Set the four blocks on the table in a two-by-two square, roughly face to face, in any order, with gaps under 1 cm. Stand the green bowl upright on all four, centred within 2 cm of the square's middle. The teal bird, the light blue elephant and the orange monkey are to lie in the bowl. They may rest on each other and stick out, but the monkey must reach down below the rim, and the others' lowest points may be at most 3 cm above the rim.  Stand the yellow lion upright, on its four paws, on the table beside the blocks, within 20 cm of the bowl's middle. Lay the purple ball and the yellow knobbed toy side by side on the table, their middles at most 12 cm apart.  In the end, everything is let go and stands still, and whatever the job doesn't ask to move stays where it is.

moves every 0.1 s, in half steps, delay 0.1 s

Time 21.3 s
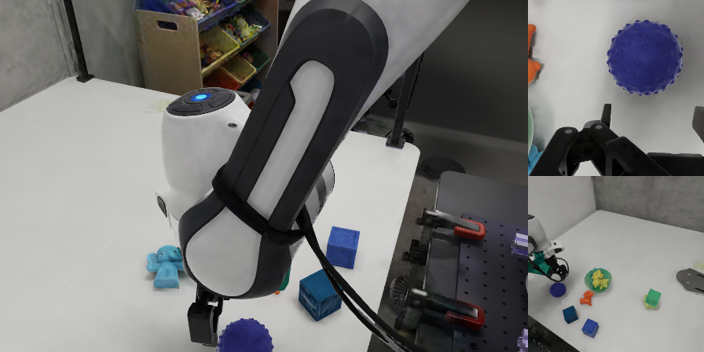C536 R487636350499600499479499402076e556482329

R593488544500554497500
R592490546498554499500
R589490546500554500500
R588490545499554502500
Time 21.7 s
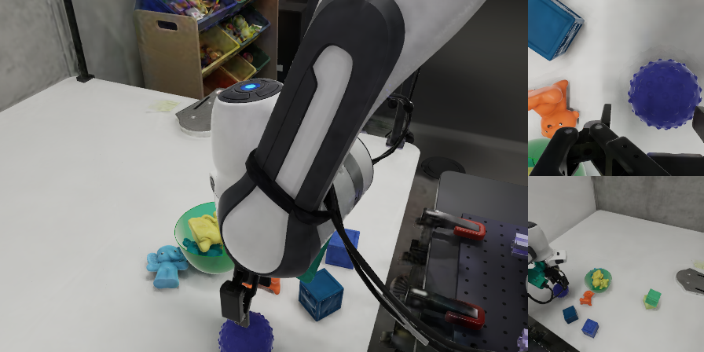C536 R498637357500600500458500409076e558479331

R587488546497554500500
R585488545497554500500
R582490542497552500500
R558488525496538502500
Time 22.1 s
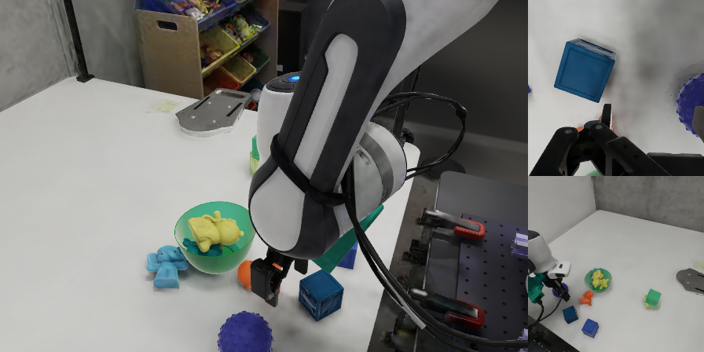C536 R512638367500600501434501425076e559477334

R551490519496534502500
R544492516496532502500
R541494516497532503500
R532494511497526503500
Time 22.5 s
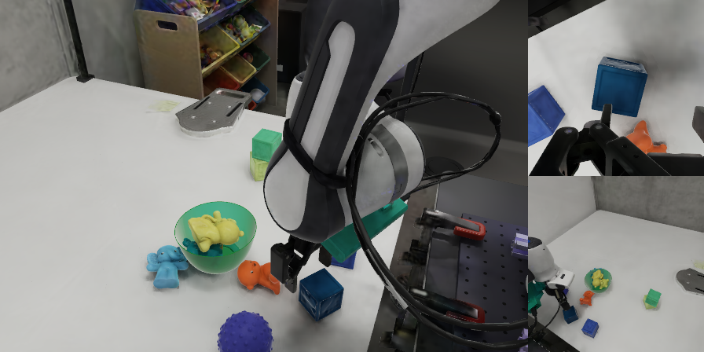C536 R519638371500600501424501435076e560476337

R526498506496520502500
R519502503496516502500
R514504502496512502500
R512508502499510502500
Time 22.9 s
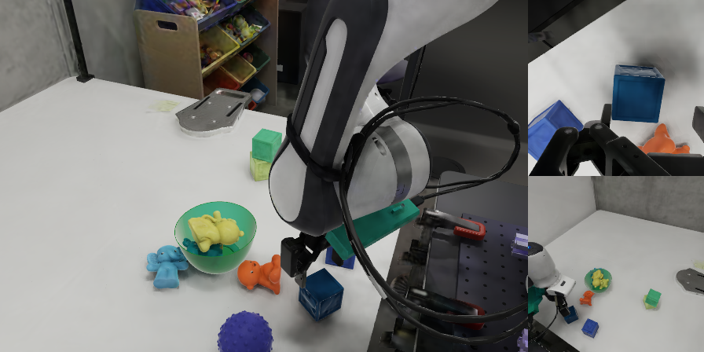C536 R523639373500600500417500444076e559476340

R510510503499508502500
R510512506500508500500
R510516506500506500500
R508514506
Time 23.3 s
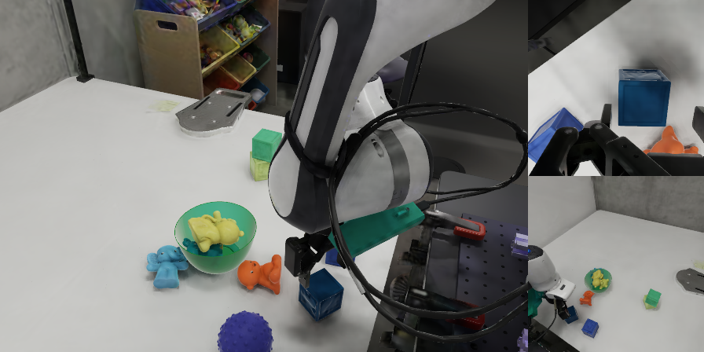C536 R525641373499600500415499448076e558476341

R502510504
R495506503
R490504502
R490502502
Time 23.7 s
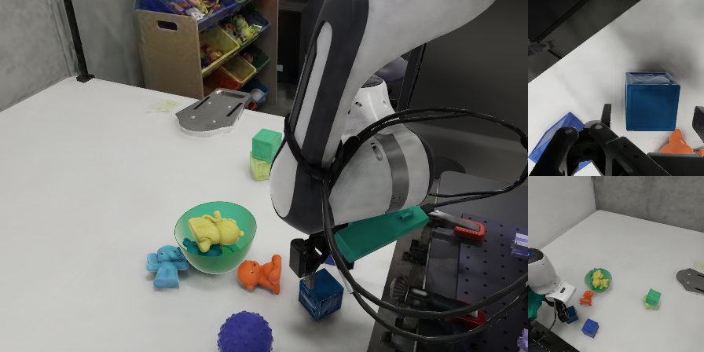C536 R527642374500600500414500449076e558477342

R490502502
R493502502
R496502502
R497502500
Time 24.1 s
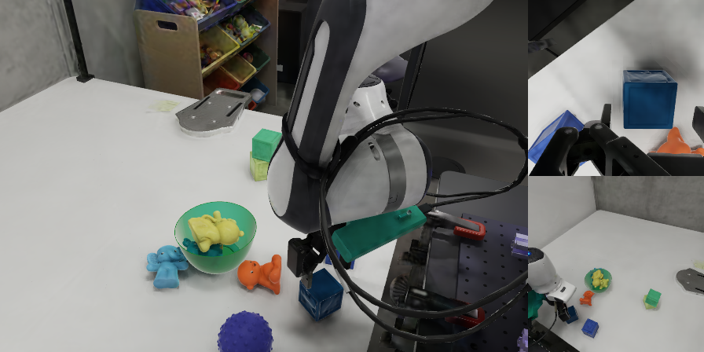C536 R526642374499600500414499449076e557477342

hold
hold
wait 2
R500522497
R498544496
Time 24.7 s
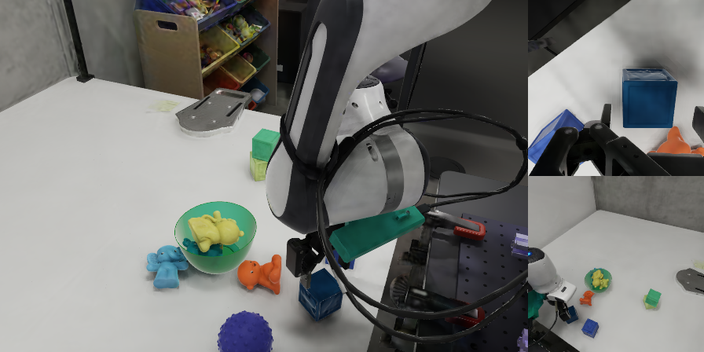C536 R526642374499600499414499449076e556479343

R497558500
R498562509
R498554512
R497542510
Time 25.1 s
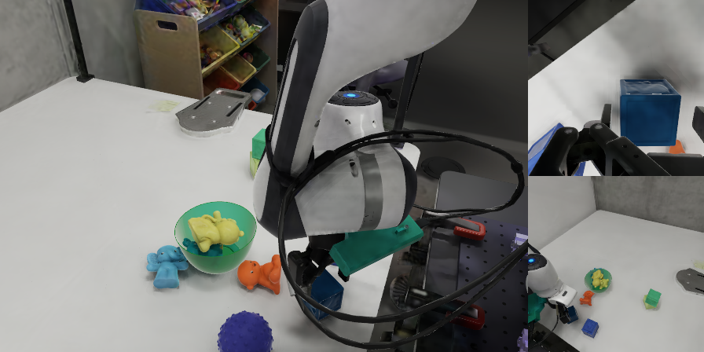C536 R526650373499600498414498449076e551483345

R495524509
R494510508
R495502506503498500466
R495498506503498500466
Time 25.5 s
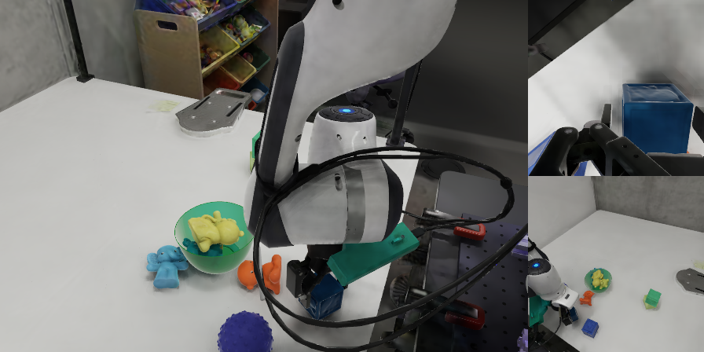C536 R526653373500600498414499449074e547487346

R496496505503498500468
R498496506503498500478
R498496506503498500487
R499498504503498500494
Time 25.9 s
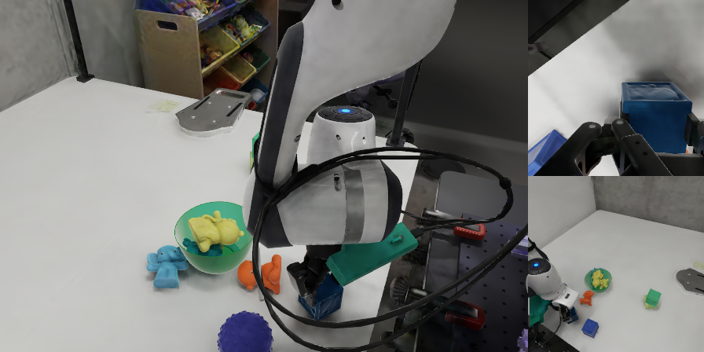C536 R526653373500600499414499449048e547487346

R499498504503498500494
R499498504502498501494
R499500504
hold
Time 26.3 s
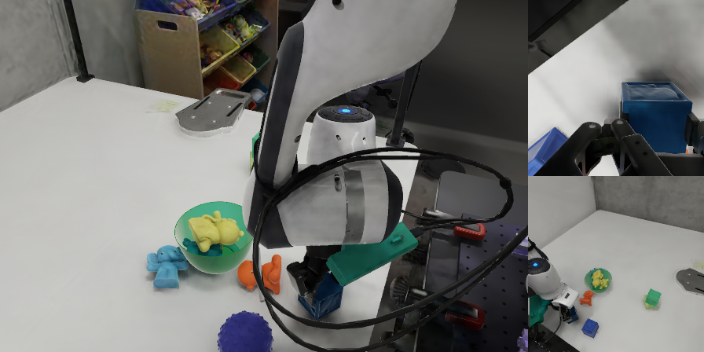C536 R525653374500600500415499448048e547487346

hold
hold
R501488498498502499460
R500476497
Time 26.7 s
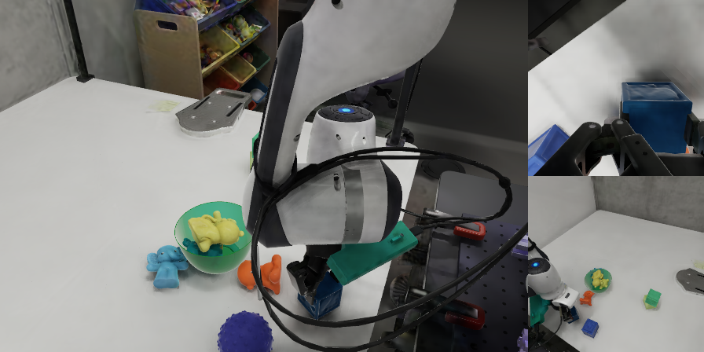C536 R525653374499600500415499447048e548487346

R500450497
R505428494
R510432488
R516446474494504501490
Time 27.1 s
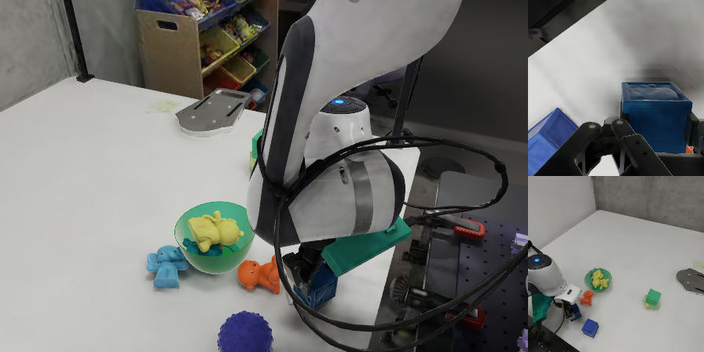C536 R523648378500600503416501446048e550484345

R520464470493504499490
R519478474491504498490
R517486480491504498490
R515488482493504496490
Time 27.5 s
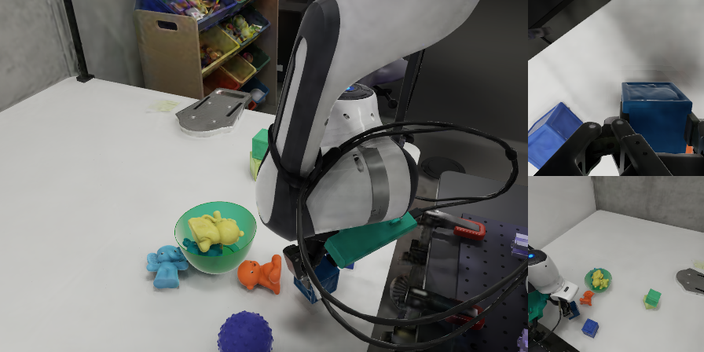C536 R524645376499600502416500446048e554480344

R511488483494504498490
R507488485
R502492488
R501496496
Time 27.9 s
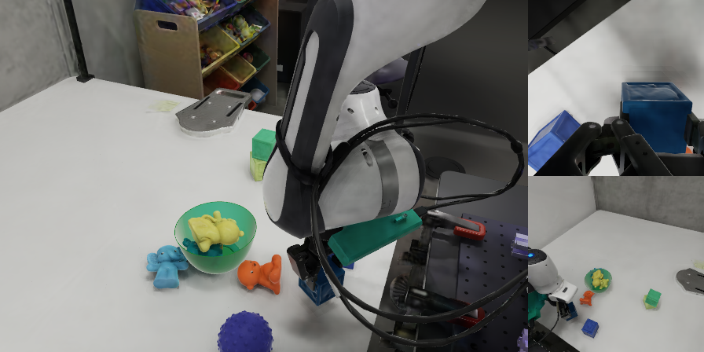C536 R526643374500600499415500448048e555479343

hold
R499504504
R499504504
R497504503
R497504503
R497504503
R497504503
R497504503
R497504503
R496488523500488500490
R493472543500478500490
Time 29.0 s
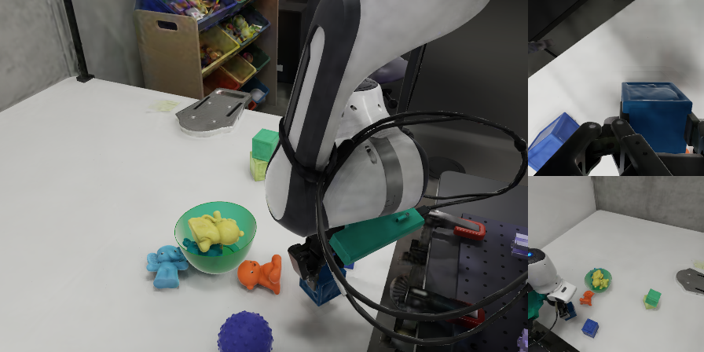C536 R526643374500600499415500447048e556478343

R490464565500470500490
R488460573500466503490
R488462573499462504490
R487466572496460505490
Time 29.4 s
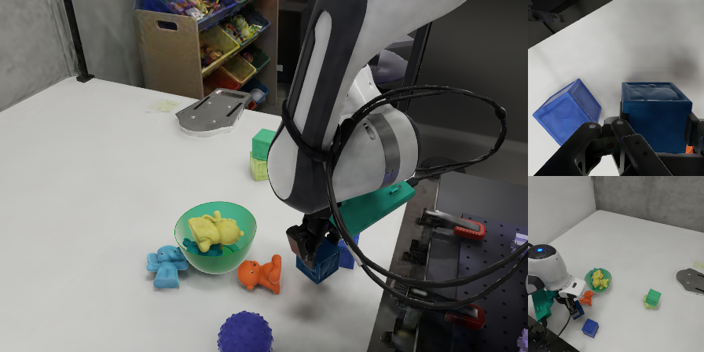C536 R525639386501600501424502435048e558477347

R484472575495458503490
R482474581496458505490
R480484583497458503490
R479494581497458503490
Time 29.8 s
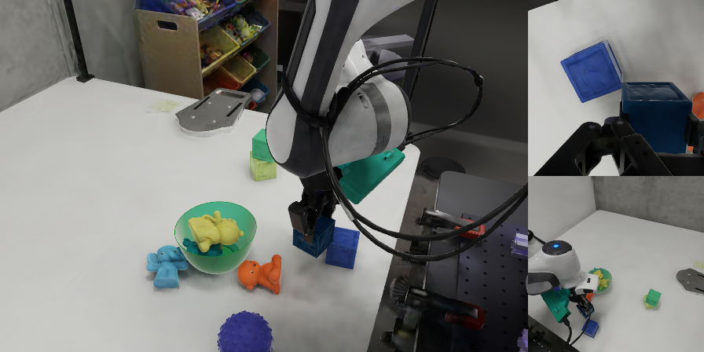C536 R524636398501600500438501422048e559476352

R481522567497458503490
R482548556499458502490
R488572529500458500490
R493580512500464500490
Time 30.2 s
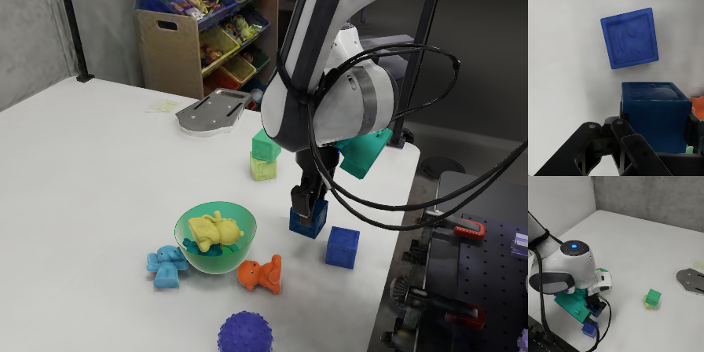C536 R523638407500600498454499411048e557478359

R492576504502470501490
R489556504503478503490
R493542502505486504490
R497530500506490505490
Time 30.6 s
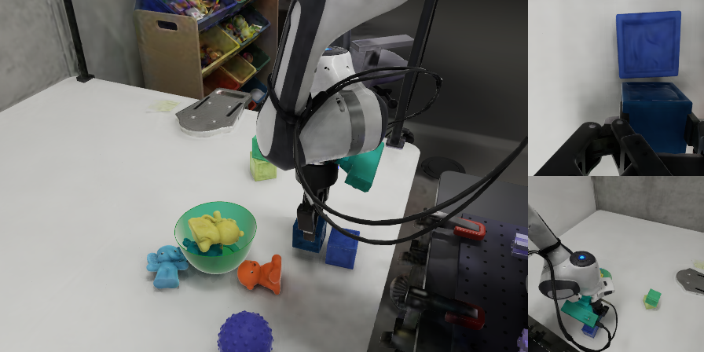C536 R524647407502600497464498407048e553484364

R503524500506492505490
R504520501506494505490
R507518501505494504490
R507516501505496504490
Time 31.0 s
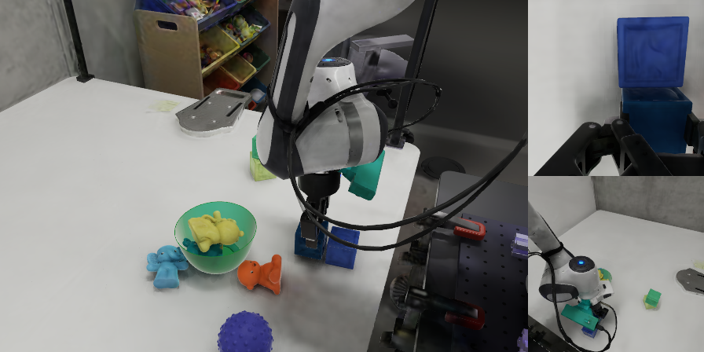C536 R525651406501600497467497406048e551486367

R508516499506496502490
R507514501506496502490
R504510501506496502490
R502506501506496502490
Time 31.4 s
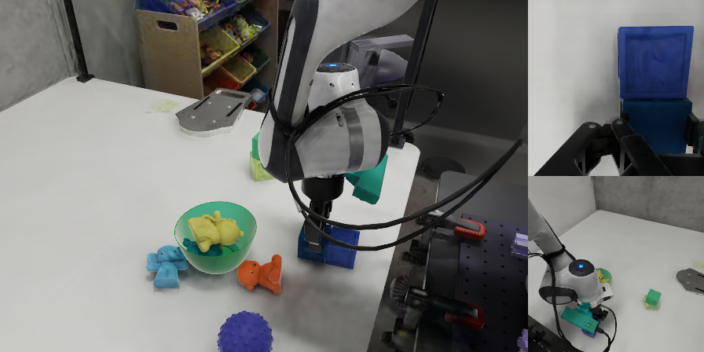C536 R527652405501600497468497405048e551487369

R500504503506496502490
R499502502506498502490
R499502502506498502490
hold
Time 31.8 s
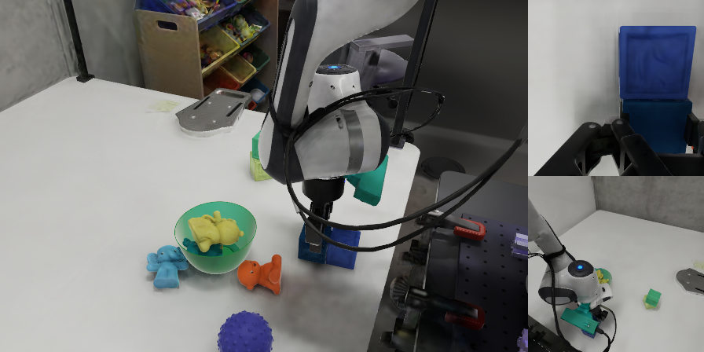C536 R527652405500600498468498405048e551487369

hold
hold
hold
hold
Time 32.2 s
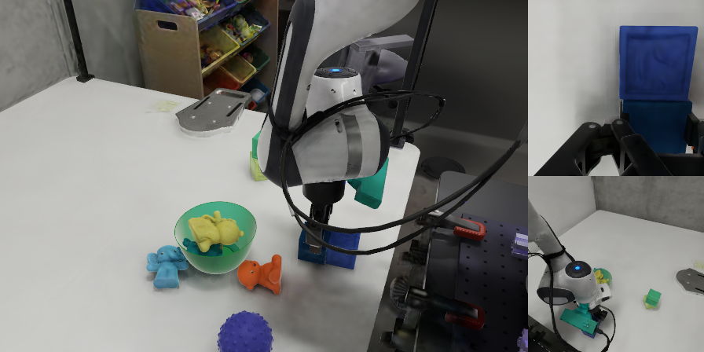C536 R527653405500600499469499405048e550488369

hold
R500498503500500500519
R500498503500500500519
R500498503500500500519
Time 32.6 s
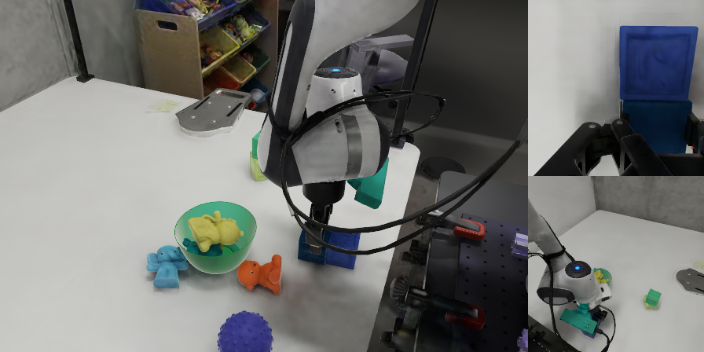C536 R527653405500600499469499405054e550488369

R499498502500500500512
hold
hold
hold
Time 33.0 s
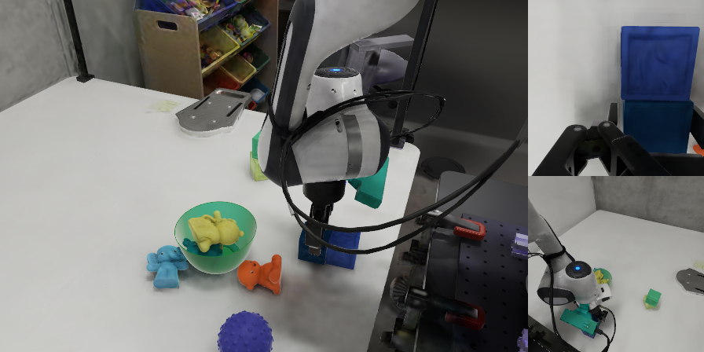C536 R527653406500600499469499405066e551488369

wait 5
R498486499
R498472499
R497450500499500502510
R498430499497502500510
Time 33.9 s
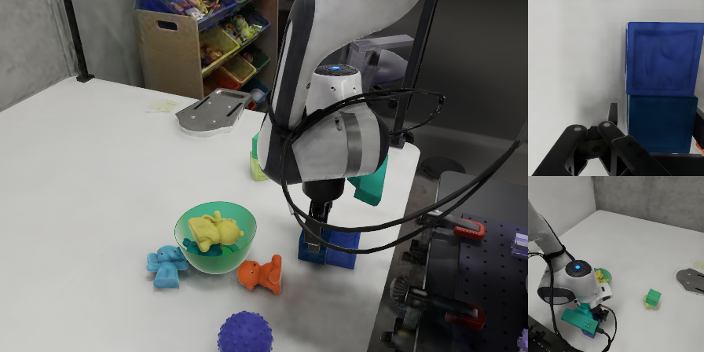C536 R526651407500600501469501405067e551487368

R497426513494506501508
R494426526494508501500
R489440541493510499500
R489454554494510498500
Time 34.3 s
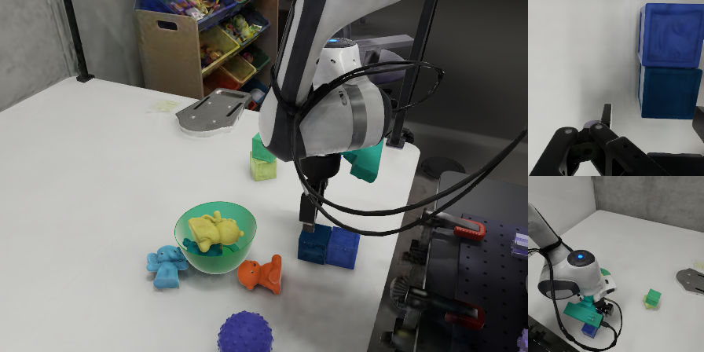C536 R523641414498600502469501405076e555481364

R483468561494510498500
R476476569494510498500
R472482571495510496500
R471486575495510496500
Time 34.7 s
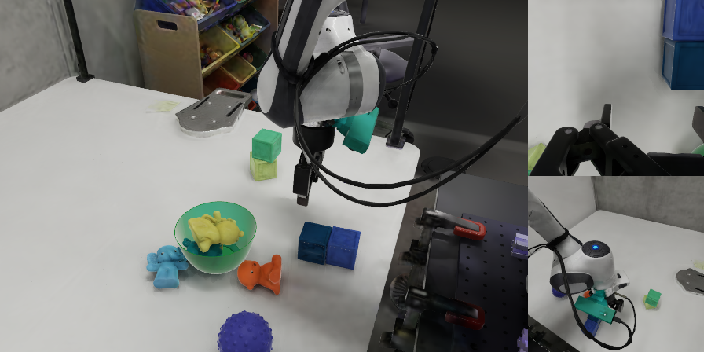C536 R521635423498600501467500406076e557479364

R472492578497510495500
R473498582497510495500
R474500585497510495500
R474502588495512493500
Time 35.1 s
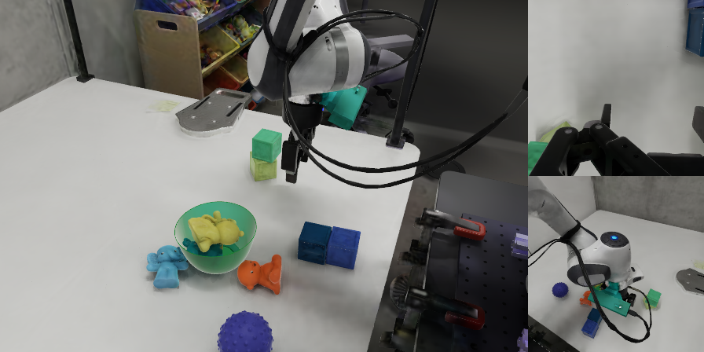C536 R516630436497600501464500407076e556481367

R474502588495512493500
R473500589495510493500
R474500588497510495500
R474500588497510495500
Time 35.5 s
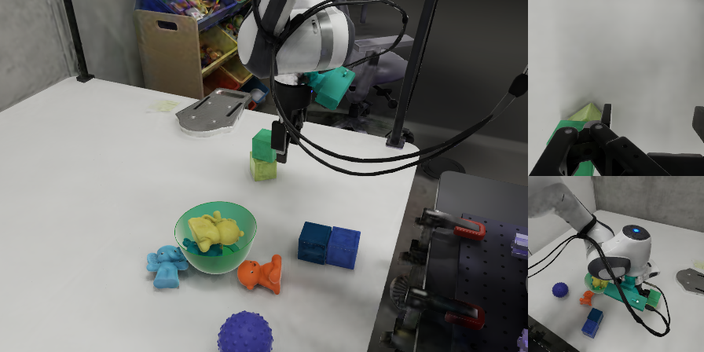C536 R512627449497600501461499408076e554485371

R474502588496510492500
R474502585496510492500
R480508564496508492500
R482512556496508492500
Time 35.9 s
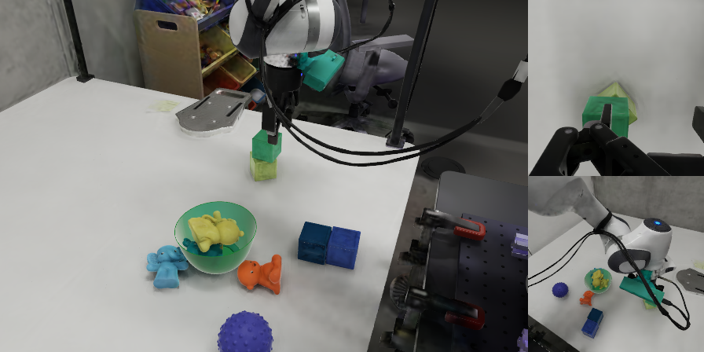C536 R508625461497600501458499409076e552489376

R485514550495508493500
R486514548495508493500
R490512544495508493500
R492520535497506495500
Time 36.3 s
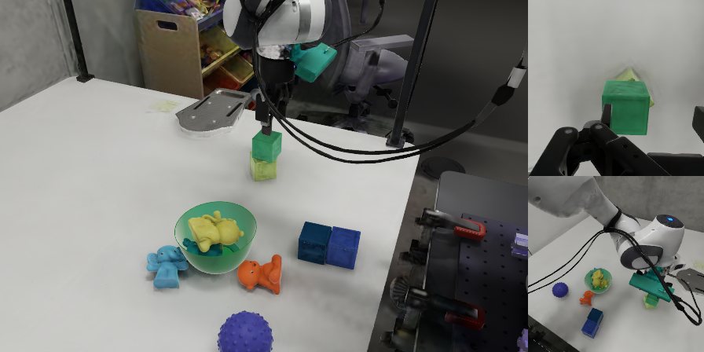C536 R505624468497600500457499410076e551493379

R495526527498506493500
R497530519495506493500
R496532515495506493500
R496532515495506493500
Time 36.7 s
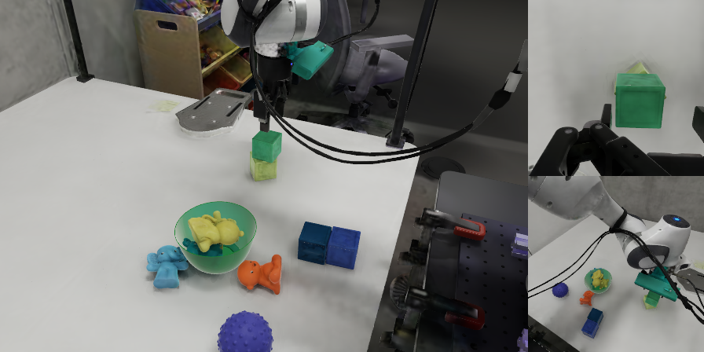C536 R505625471497600501456500410076e550495381

R496532515495506496500
R495530512495506496500
R495526506495506496500
R496520502495506496500
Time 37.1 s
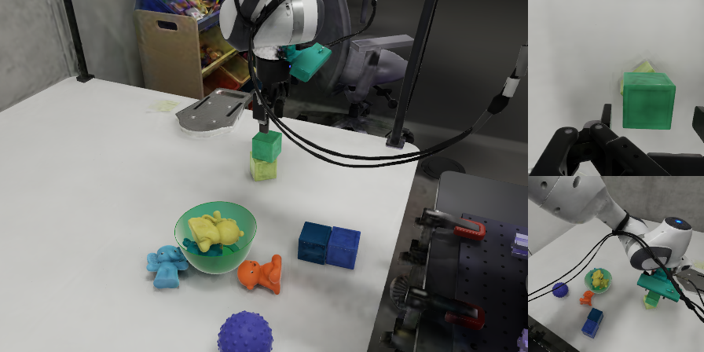C536 R504627474498600502456501410076e549498382

R496518499494506498500
R495516496494506498500
R498516496494506498500
R498514499495504496500
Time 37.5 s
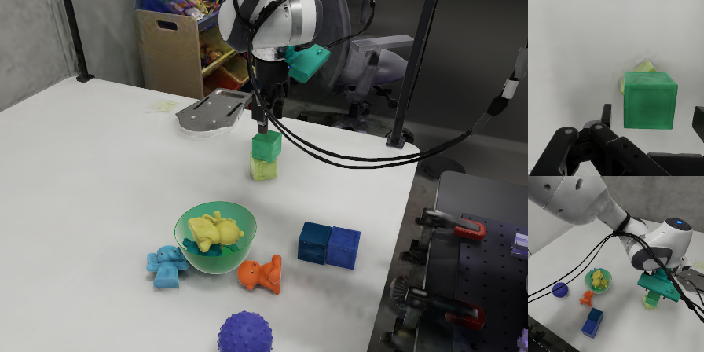C536 R504628473498600500455500411076e548499383

R500510500
R500506500
hold
hold
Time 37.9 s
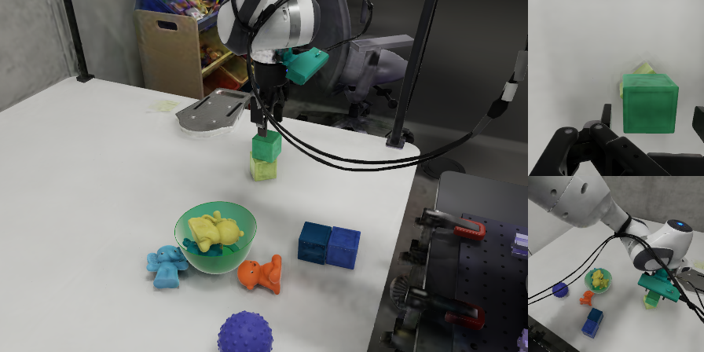C536 R504630473500600499454499411076e548501384

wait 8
R498520499
R496542499
R496556499
R496562505
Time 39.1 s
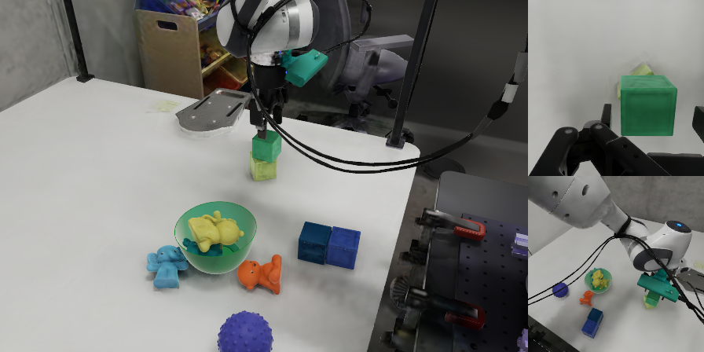C536 R504633472501600498454498411076e548502385

R494554510
R492544516505500504500
R487528518506500505500
R486518517505500507500
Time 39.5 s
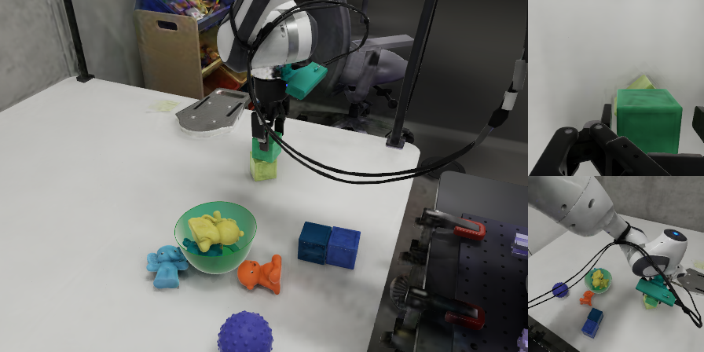C536 R505639471503600497455498411076e547505386

R486512517505500507466
R487510515505500507466
R488510514505500507469
R490510512505500507478
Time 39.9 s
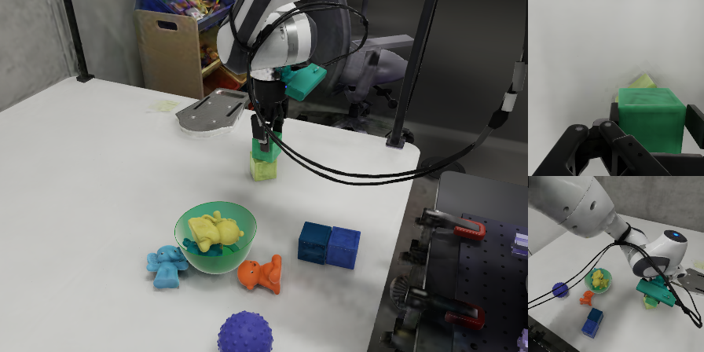C536 R504639472502600497455499411055e546506387

R491510511503500505487
R492510506502498504494
R493508505503498503494
R496506505502498501494
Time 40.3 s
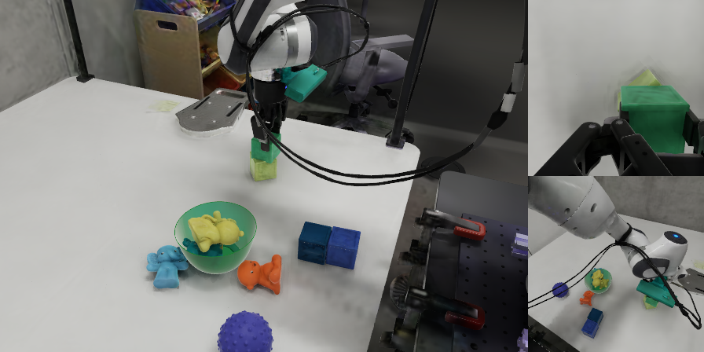C536 R504639473500600498454498411049e546506387

R496506505
R497504503
R497504503
R497504503
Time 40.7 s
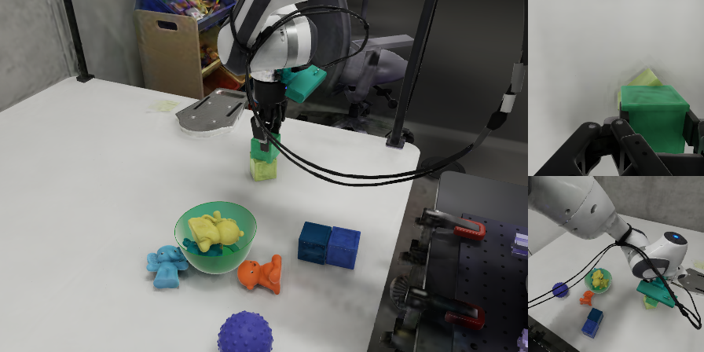C536 R503640473500600498455498411049e546506387

R497492503502500501460
R497478503
R497454503
R500432500
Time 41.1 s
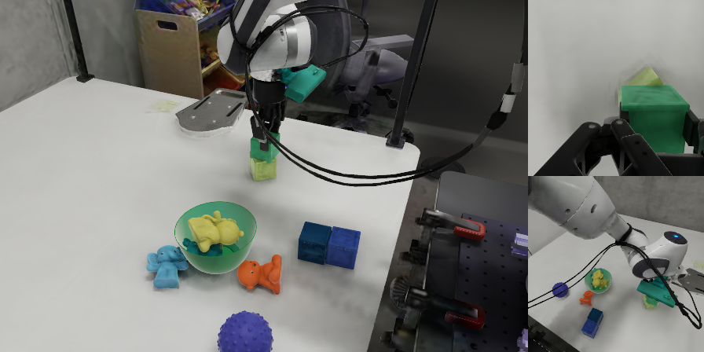C536 R503639473499600499455499411049e546506387

R504436498
R511444491
R517458486
R521468481495500493490
